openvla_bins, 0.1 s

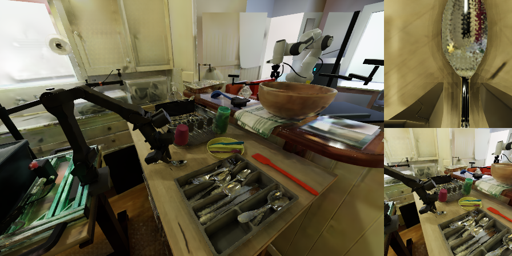R -108 142 628, 47 82 34, -15 45 -88, 27. Camera 430, -4 -89 -45

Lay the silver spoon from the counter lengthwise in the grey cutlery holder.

128 128 128 128 129 128 0
